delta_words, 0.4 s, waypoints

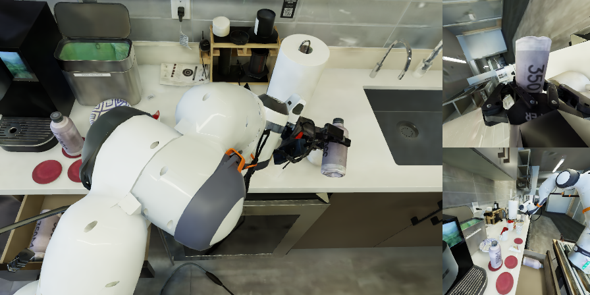R 380 680 483, 94 32 -15, -26 91 31, 65. Camera 1047, 4 82 56, 100 -5 0

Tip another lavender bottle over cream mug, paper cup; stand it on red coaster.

R right 7 down 19 away 6 tipnear 24 ccw 1 tipleft 4 close 40
